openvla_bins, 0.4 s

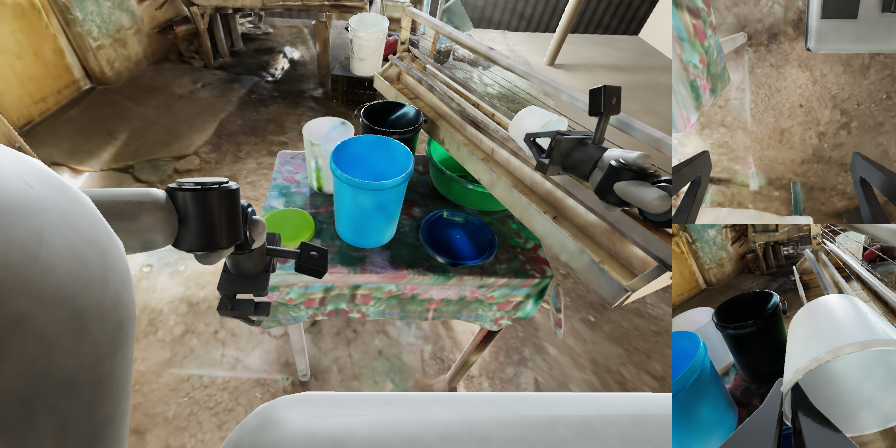R 360 -157 611, -35 -53 77, 93 -9 36, 4. L -120 111 523, 0 69 72, -1 72 -69, 89. Base. Camera 625, 0 -69 -72

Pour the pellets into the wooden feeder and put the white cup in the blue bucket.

89 124 130 99 122 98 0 128 128 128 128 128 128 252 128 128 128
